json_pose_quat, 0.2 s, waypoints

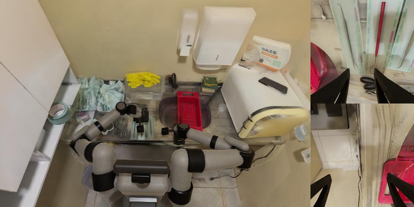R 311 -194 72, 2 -2 -100, 100 -2 2, 89. L 428 31 69, 14 -23 -96, 0 97 -23, 38. Camera -146 -36 1111, 57 0 -82, 2 -100 2
{"right": {"position": [0.311, -0.194, 0.072], "rotation": [0.016, 0.714, 0.700, 0.000], "gripper": 0.089}, "left": {"position": [0.428, 0.031, 0.069], "rotation": [0.069, -0.008, 0.991, -0.115], "gripper": 0.038}}

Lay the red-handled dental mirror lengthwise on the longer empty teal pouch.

{"done": true}
